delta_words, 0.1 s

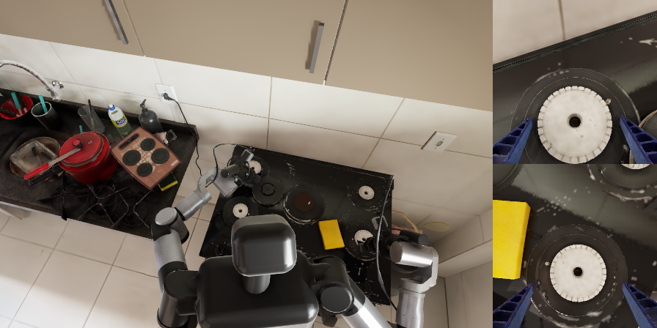R 470 1191 369, -12 85 51, 97 0 23, 95. L 4 1236 731, 47 63 62, 80 0 -60, 96. Camera 1251, -2 85 52, 100 2 0

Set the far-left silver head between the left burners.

R right 0 tipaway 0 open 1 L left 2 down 4 near 1 tipaway 0 close 2
